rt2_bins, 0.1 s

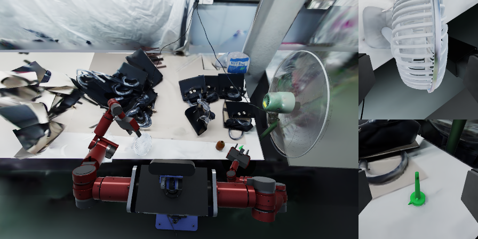R 372 -472 86, 78 -45 -43, -50 -87 0, 77. L 396 302 230, -32 -34 -89, -33 -83 44, 78. Camera -104 -33 1424, 46 2 -89, 5 -100 0

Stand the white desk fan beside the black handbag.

0 128 128 128 128 128 128 1 126 126 124 128 128 130 2
